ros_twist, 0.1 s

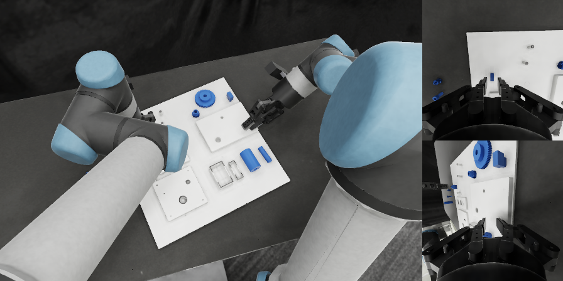R 509 -231 44, -14 73 -67, 13 -66 -74, 26. L 544 83 66, 1 0 -100, 16 -99 1, 23. Camera 161 -8 774, 41 -13 -90, -28 -96 0

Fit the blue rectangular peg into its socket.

right_twist: {linear: {x: 0.000, y: 0.000, z: 0.000}, angular: {x: 0.00, y: 0.00, z: 0.00}}
right_gripper: {position: 0.026}
left_twist: {linear: {x: 0.006, y: 0.000, z: -0.002}, angular: {x: 0.00, y: 0.00, z: 0.00}}
left_gripper: {position: 0.023}
